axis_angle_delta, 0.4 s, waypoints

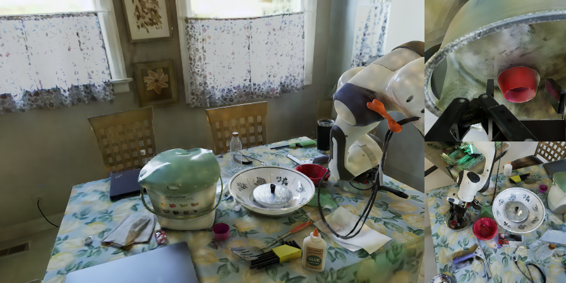R 375 -581 23, -10 -54 -83, 99 -16 -1, 62. Camera 160 554 629, 64 -68 -37, -75 -66 -7

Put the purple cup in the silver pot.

position: 0.4 0.9 6.8; rotation: 0.03 0.11 0.99 0.2; gripper: 6.4
